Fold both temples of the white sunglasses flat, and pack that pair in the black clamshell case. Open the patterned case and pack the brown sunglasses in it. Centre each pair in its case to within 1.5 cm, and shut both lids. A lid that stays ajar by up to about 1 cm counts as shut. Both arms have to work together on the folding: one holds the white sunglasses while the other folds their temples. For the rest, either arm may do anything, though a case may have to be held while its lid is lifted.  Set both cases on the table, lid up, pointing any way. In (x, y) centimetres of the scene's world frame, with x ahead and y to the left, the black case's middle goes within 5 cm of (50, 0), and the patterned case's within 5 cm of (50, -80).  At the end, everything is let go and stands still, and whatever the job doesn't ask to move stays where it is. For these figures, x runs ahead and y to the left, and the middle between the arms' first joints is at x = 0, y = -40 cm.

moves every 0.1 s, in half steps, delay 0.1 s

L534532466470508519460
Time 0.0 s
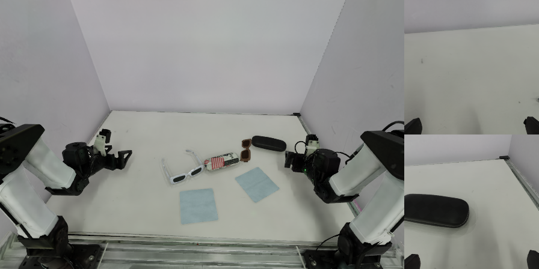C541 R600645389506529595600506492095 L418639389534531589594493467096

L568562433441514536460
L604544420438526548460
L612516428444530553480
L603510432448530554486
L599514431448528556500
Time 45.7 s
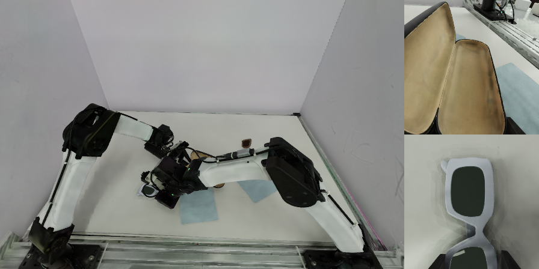C541 R466660347449581528538492592046 L488647369584531456459485410055

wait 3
R506480500
R511462497499500496500
R526436495501500498500
R539416492
R572406488503502503500
R599410485
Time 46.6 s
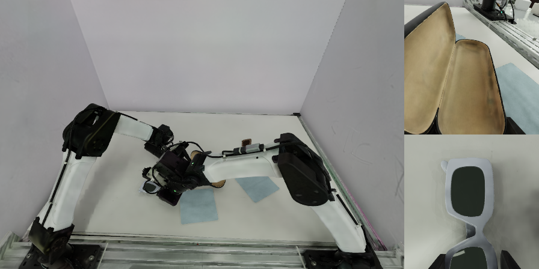C541 R471649346449581529538492592046 L488647369584531456459485410055

R625428488503502497500
R627434497
R630448502505502495500
R634458503504500493500
R633466506506500493500
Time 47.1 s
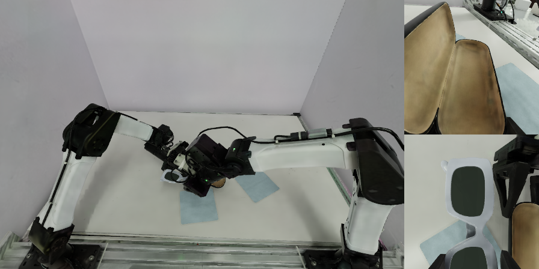C541 R497632344448579532541490591046 L488647369584531456459485410055

R631470512506500493500
R615492527507500496500
R598512536507500496500
R550540544505500495500
R506556549503498495500
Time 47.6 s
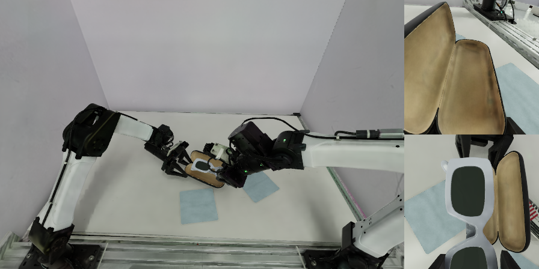C541 R521627349450578538545486588046 L488647369584531456459485410055

R463554546
R444558545
R437556543499496496500
R431540548
R441514542
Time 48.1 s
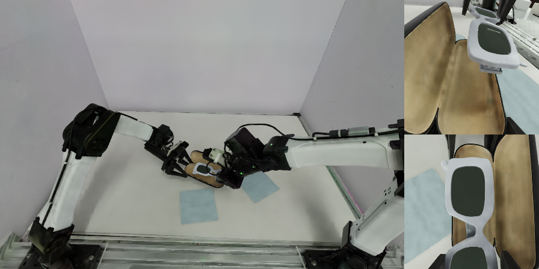C541 R516638355453581536543485589046 L488647369584531456459485410055

R456502532505498505500
R474500520
R476498519
R477500517
R479500517
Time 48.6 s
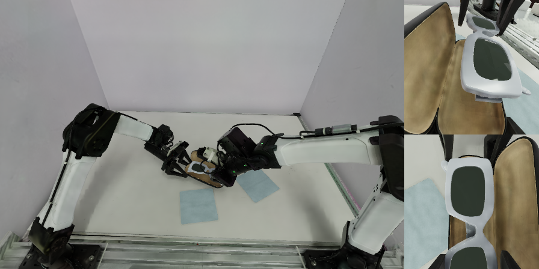C541 R513638357452580537543485589046 L488647369584531456459485410055

R482502514
R489506510
R497504503
hold
hold
